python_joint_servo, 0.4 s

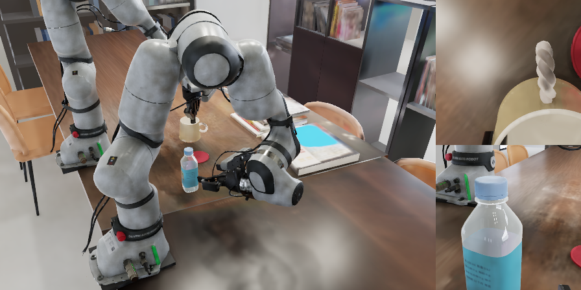R joints -39 20 21 -147 47 101 -164, 278 -170 105, -32 91 -25, 94 33 0, 89. L joints -15 -5 -1 -154 8 150 25, 402 197 102, 5 5 -100, -74 -67 -7, 6. Camera -182 -1075 838, 41 75 -52, 88 -48 0
right.servo_j([-0.675, 0.353, 0.368, -2.566, 0.820, 1.771, -2.868])
right.gripper.move(0.089)
left.servo_j([-0.266, -0.094, -0.016, -2.690, 0.142, 2.610, 0.430])
left.gripper.move(0.006)

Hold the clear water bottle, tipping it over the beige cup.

right.servo_j([-0.774, 0.373, 0.458, -2.563, 0.780, 1.795, -2.853])
left.servo_j([-0.333, -0.119, -0.070, -2.683, 0.128, 2.600, 0.474])
left.gripper.move(0.000)
